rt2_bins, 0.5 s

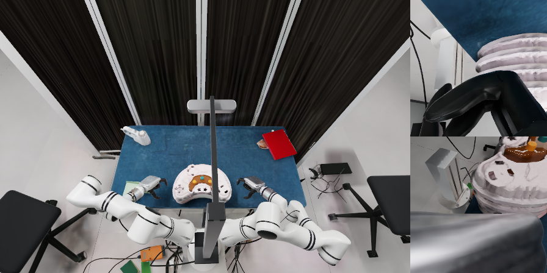R 253 -204 117, -25 67 -70, 92 39 4, 76, tips -19 81 133, -29 142 144, -35 81 101, -52 80 94, -58 82 63. L 243 242 116, -22 -64 -74, 93 -36 4, 73, tips 12 79 137, 23 138 149, 29 81 93, 42 77 76, 60 72 74. Camera -174 23 1278, 56 -1 -83, 1 -100 2

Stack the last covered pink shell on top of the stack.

0 126 86 162 128 128 128 55 128 128 128 128 128 128 128 128 128 128 128 128 128 128 128 123 170 162 129 128 128 49 128 128 128 128 128 128 128 128 128 128 128 128 128 128 128
